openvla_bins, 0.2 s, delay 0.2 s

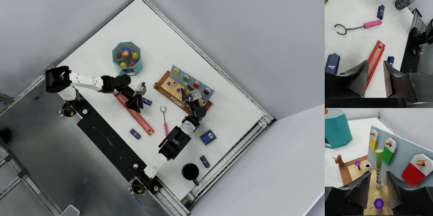R 133 -111 1435, -36 -91 19, 93 -36 7, 32. L -121 2 1400, 74 62 26, -31 66 -69, 34. Camera 1487, 0 -22 -98

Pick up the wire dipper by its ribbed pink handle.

131 146 121 119 126 135 93 143 136 130 139 145 151 99
